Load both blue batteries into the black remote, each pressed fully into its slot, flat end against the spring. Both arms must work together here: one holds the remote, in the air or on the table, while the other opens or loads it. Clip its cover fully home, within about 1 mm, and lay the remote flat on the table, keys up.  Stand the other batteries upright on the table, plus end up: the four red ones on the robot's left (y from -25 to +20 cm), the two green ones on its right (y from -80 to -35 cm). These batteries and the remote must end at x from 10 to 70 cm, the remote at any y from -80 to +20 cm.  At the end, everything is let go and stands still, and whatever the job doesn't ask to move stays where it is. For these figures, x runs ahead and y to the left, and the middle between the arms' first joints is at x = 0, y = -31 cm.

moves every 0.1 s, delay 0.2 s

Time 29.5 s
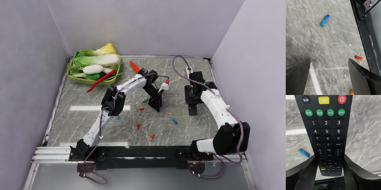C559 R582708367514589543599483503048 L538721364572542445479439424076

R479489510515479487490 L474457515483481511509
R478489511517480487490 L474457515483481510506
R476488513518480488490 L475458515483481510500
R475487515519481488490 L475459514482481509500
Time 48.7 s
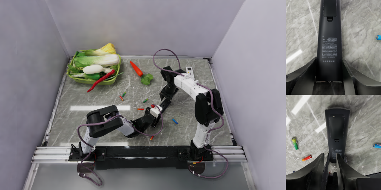C559 R546724377502599512577507437026 L534737358558535573578500438052

R507516490494500496500 L499503500
R506515490494500496500 L499503500
R505510493496500497500 L499503500
R504504496 L499503500
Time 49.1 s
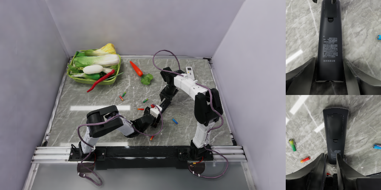C559 R547727376503600509577503437026 L534737358558535574578500438056

R503499498 L499503500
R502498499 L499503500499500501460
R502498500 L499502500499500501460
R502498500 L499503499499500501460
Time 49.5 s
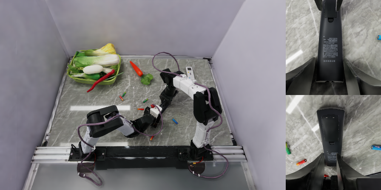C559 R547728375504600507577502437026 L534737358558534574579500438047

R501498500 L499503499499500501460
R501498500 L499503499499500501460
L499503500
L499502499
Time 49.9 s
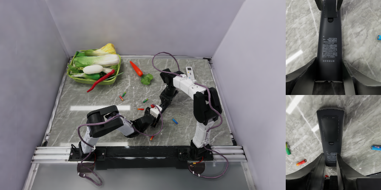C559 R547728375504600508577501437026 L534737358558534574579500438047

L499502499
L500502499
L499502500
L499502499
L499502499
L500502499
L499502500
L499502500
L499502499
R499503501 L499502499
R499507501 L500502499
R499508501 L499502499
R499511501 L499502499
R498512503 L499502500
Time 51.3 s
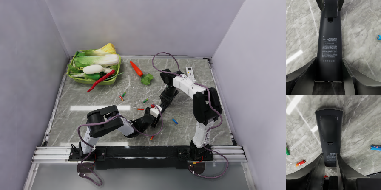C559 R548729374505600506577500437026 L534737358558534574579500438047

R498512504 L499502500
R498513505 L499502499
R498515505 L500502499
R498513505 L500502499
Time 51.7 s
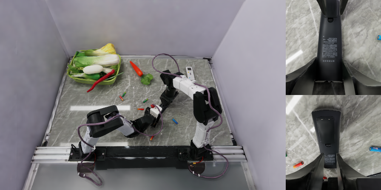C559 R548730374505600507577500437026 L534737358558534574579500438047

R498512504 L499502500
R498510504 L499502499
R498510503 L499502499
R499510502 L499502499
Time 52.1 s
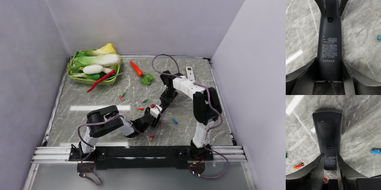C559 R548731374505600508577501437026 L534737358558534574579500438047

R499510502 L499502500
R499509502 L499502500
R499508501 L499502499
R499505501 L500502499
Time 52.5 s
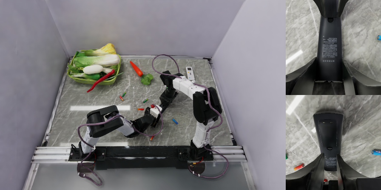C559 R548732375505600508577502437026 L534737358558534574579500438047

R500502500 L500502499
L499502499
L499502499
L499502499
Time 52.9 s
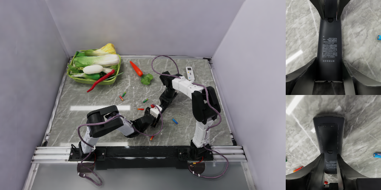C559 R547734375505600508577501437026 L534737358558534574579500438047

R500502500 L499502499
R499505500 L499502499
R499505500 L499502500
R500504499 L499502500
R500503500 L499502499
L500502499
R499501500499500500474 L499502499
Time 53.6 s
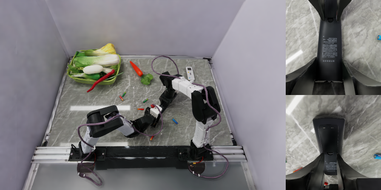C559 R547735375505600508577501437026 L534737358558534574579500438047

R500501500499500500474 L499502500
R499501500499500500484 L500502499
R500501500499499500493 L500502499
R500501499499499500493 L500502499
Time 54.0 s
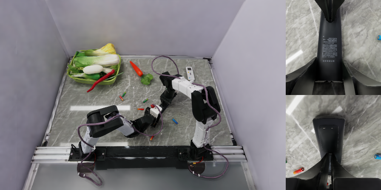C559 R547735375505600508577501436008 L534737358558534574579500438047

R500501499499500500493 L499502499
R500497499 L499502500
R500494500 L499502499
R499489500 L499502499
R499483500 L500502499
R499476500 L499502500
R500468500 L499502500
R500462500 L499502499
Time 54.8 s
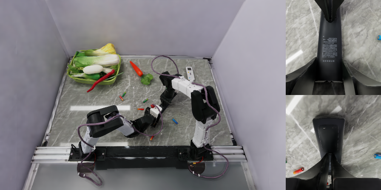C559 R547734375505600506577500436008 L534737358558534574579500438047

R500460499 L500502499
R512470489 L500502499
R524479479502499501493 L499502499
R528484476503499501493 L499502499
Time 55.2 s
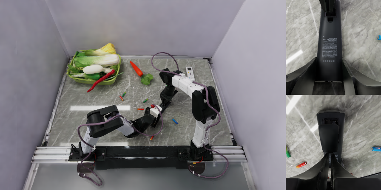C559 R547728376506600505577499436008 L534737358558534574579500438047

R535490475504499500493 L499502500
R535493481507499501493 L499502500
R531497485507498500493 L499502499
R530498491509498499493 L500502499
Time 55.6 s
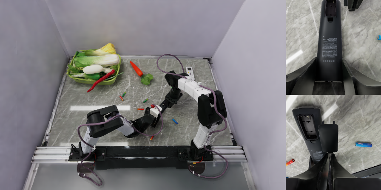C559 R557728366507600503577497436008 L534737358558534574579500438047

R525498498510498498493 L500502499
R524500500510498497493 L499502499
R522499501510499497493 L499502500
R518497503510499498493 L499502500
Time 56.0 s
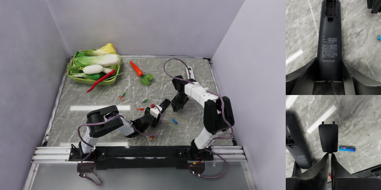C559 R565730362509599505576497436008 L534737358558534574579500438047

R512498505509499499493 L499502499
R508499506508499499493 L500502499
R505501507506499499493 L500502499
R504503506506499500493 L499502500
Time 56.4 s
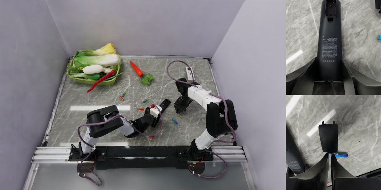C559 R569732361510599509576498436008 L534737358558534574579500438047

R504503505505499500493 L499502500
R504505504504499500493 L500502499
R504502504504499500493 L500502499
R503500505504500500493 L500502499
